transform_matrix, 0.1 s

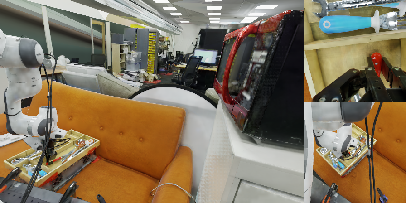R 438 264 140, -15 3 -99, 33 94 -2, 17. Camera -134 -465 838, 92 19 -35, 22 -97 6
matrix: -0.933 0.329 -0.145 0.438 0.328 0.944 0.034 0.264 0.148 -0.016 -0.989 0.140; gripper: 0.017

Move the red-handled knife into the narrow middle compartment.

matrix: -0.908 0.329 -0.258 0.423 0.314 0.944 0.097 0.273 0.276 0.007 -0.961 0.175; gripper: 0.000
